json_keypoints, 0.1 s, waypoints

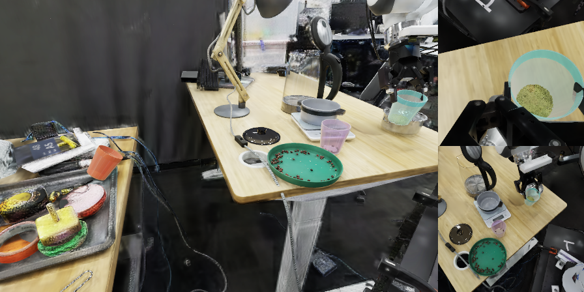R 326 -317 131, -42 38 -83, 69 73 -1, 72. Camera 206 525 350, 65 -59 -49, -67 -74 -1
{"arm": {"points": [376.1, -362.1, 230.7, 294.6, -350.4, 132.0, 357.5, -283.6, 130.7]}}

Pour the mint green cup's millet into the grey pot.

{"arm": {"points": [397.6, -337.4, 271.9, 347.8, -318.6, 157.1, 423.1, -291.5, 156.8]}}
